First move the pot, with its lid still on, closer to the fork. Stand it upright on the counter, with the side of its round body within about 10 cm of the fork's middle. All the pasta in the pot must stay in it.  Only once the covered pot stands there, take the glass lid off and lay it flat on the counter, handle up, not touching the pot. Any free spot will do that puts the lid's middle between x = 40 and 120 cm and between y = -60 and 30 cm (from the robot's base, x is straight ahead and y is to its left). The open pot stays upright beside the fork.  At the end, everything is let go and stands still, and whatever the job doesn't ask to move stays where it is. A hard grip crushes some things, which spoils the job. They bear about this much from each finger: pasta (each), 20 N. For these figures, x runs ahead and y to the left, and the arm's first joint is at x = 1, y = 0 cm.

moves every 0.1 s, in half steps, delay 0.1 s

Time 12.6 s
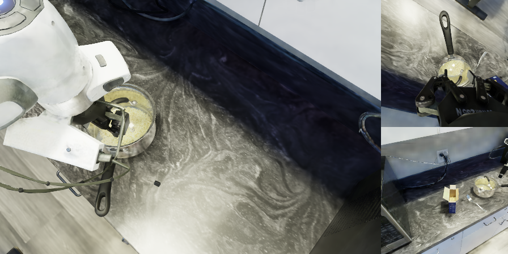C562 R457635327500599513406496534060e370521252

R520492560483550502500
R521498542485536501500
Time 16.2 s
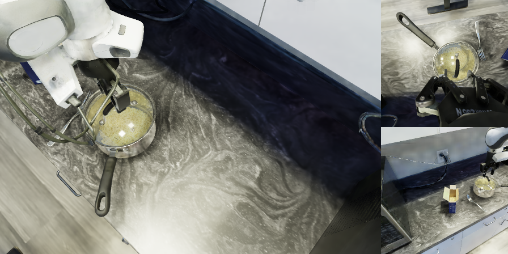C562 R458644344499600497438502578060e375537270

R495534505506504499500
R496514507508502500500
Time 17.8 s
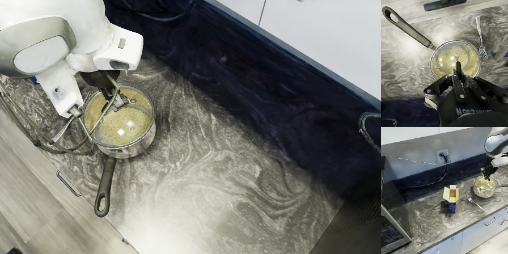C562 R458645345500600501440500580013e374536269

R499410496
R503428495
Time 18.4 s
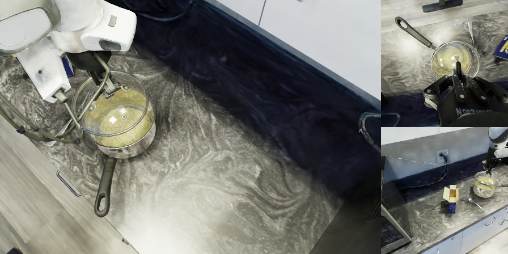C562 R456634345499600503440497580013e372532266

R512484493492498498490
R512484493494498499490
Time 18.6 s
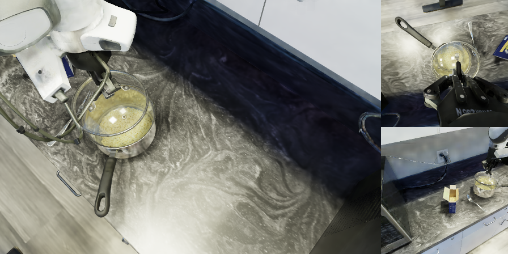C562 R456634345499600502439498579013e372532266

R514484495
R513488497
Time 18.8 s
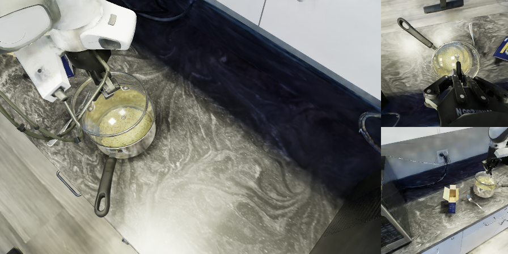C562 R457633345499600501439498579013e372532266

R509494498
R506498499
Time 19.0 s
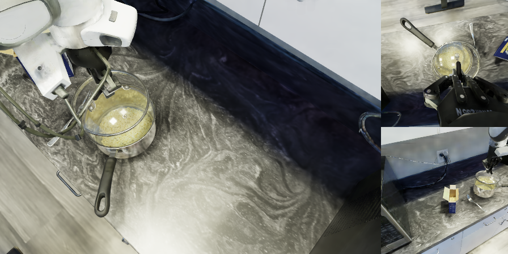C562 R458632344499600500439499579013e373532266

R502504500
R501506502
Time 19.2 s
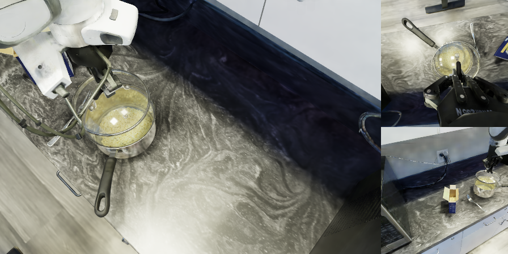C562 R458632344499600500438499579013e373532266

R501506502
R501506502
R501504502
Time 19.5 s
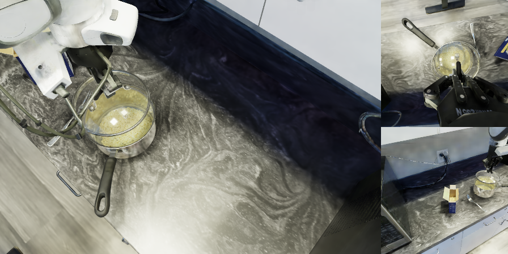C562 R458632344499600500438500579013e373532266

hold
hold
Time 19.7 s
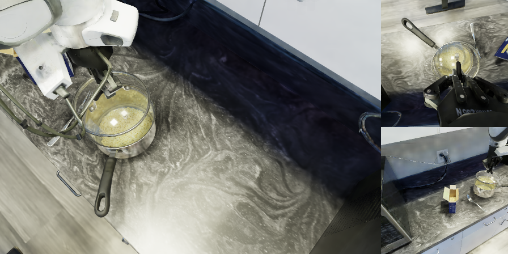C562 R458632344499600500439500579013e373532266

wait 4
R506500493
R512500486
R531500466
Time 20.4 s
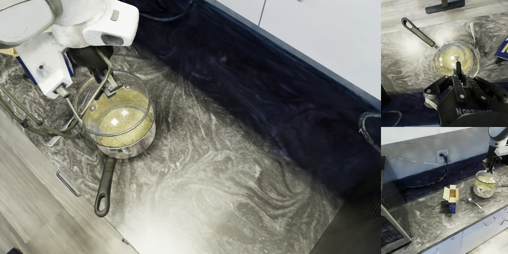C562 R458632344499600500439500579013e373532266

R546500447
R558500432
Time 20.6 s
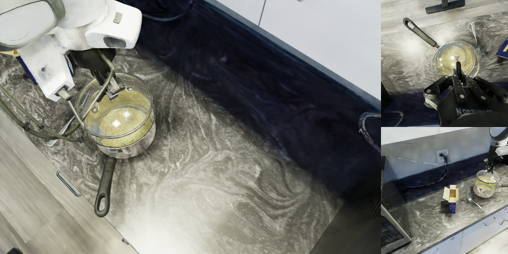C562 R461632341500600500440500580013e374532265

R564502423
R559502426
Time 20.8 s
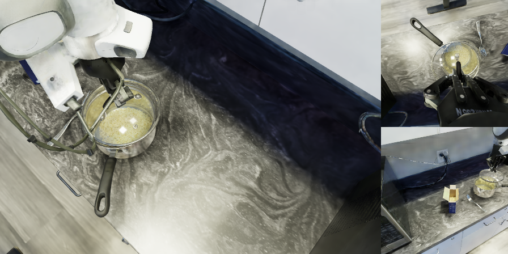C562 R466632335500600499441500581013e376532264

R555502427
R552502428500494500490
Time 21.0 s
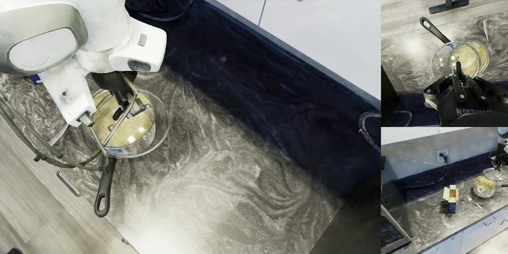C562 R472632329500600499441501581013e378532262

R551502434502494500490
R551502432502494500490
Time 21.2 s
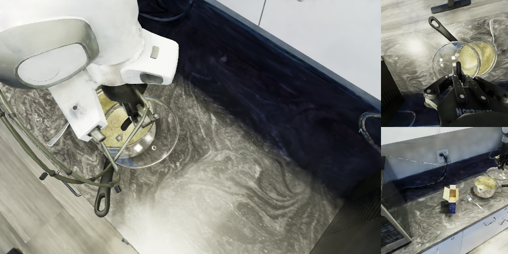C562 R476632324500600499441501581013e379532261

R556504431501494502490
R555504435501494502490
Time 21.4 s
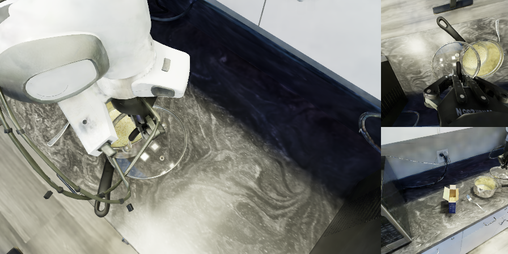C562 R480632318500600499441501581013e381532259

R554520439501494502490
R551534442503494503490
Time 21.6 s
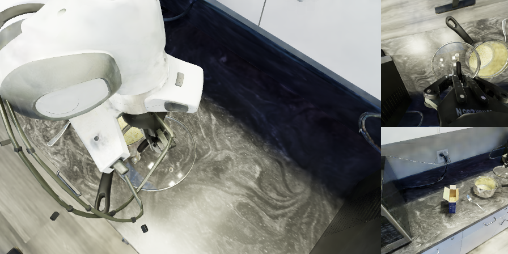C562 R485633313501600498441502581013e383533258

R537534459503494503490
R529554474504494501490
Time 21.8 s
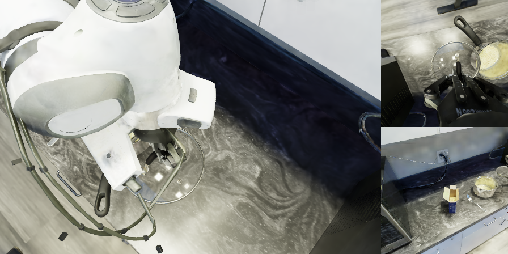C562 R488635307500600497441502581013e385534257

R523570489506494501490
R516568500506494499490
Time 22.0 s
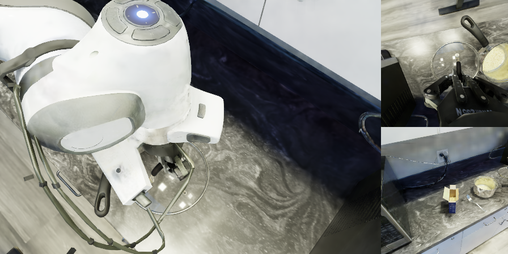C562 R490639305500600497441503580013e387536257

R514580503508494500490
R511586505508496500490
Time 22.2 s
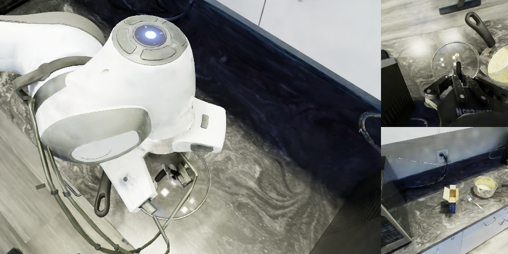C562 R491645304500600496440503580013e388538258

R509578506508496500490
R507582506508496500490
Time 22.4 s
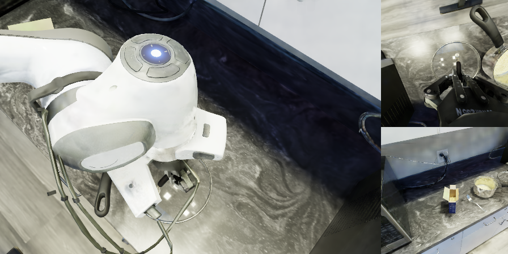C562 R492651303500600496440503580013e390541259

R506586508508496500490
R504570509510496500490
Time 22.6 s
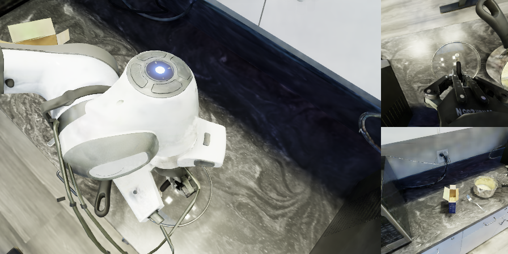C562 R492657303500600496440503580013e392544260

R504562509510496500490
R503556511510496500490
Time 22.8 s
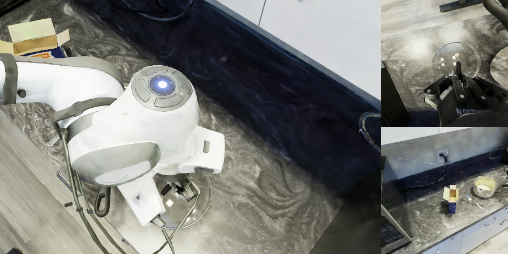C562 R492663303500600496440503580013e393546261

R503544511508496500490
R503536513508496500490
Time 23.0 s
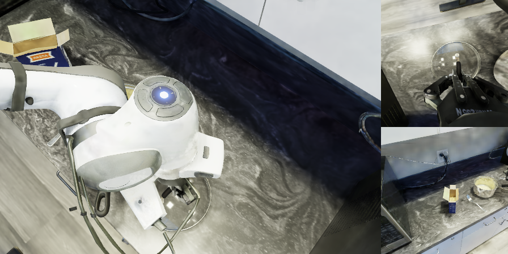C562 R492667302500600496440503580013e394548261

R503522513508496500490
R503512513510496500490
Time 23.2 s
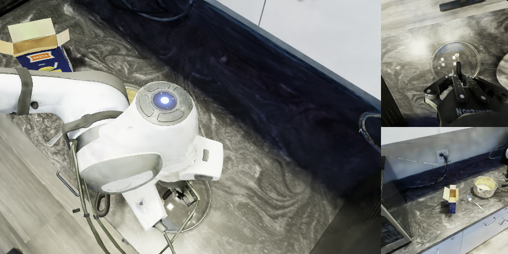C562 R492669303500600496440503580014e394549262

R501508513510496500490
R502506511508498500490
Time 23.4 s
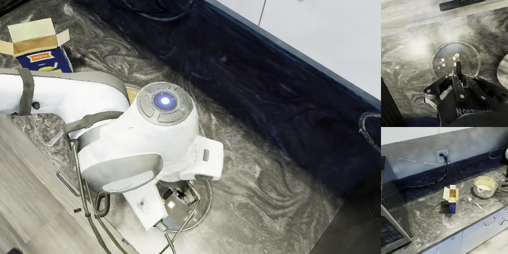C562 R492669303500600496440503580013e395549262

R500506510508498500536
R500508510508498500537
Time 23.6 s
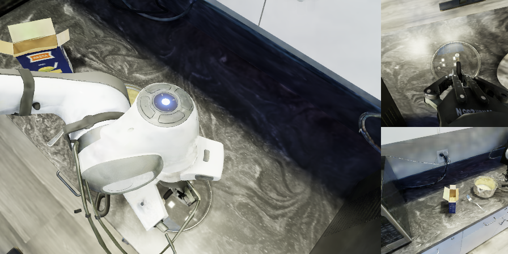C562 R493669303500600497440503580014e395549262

R500506508506496501535
R497506503504498501526
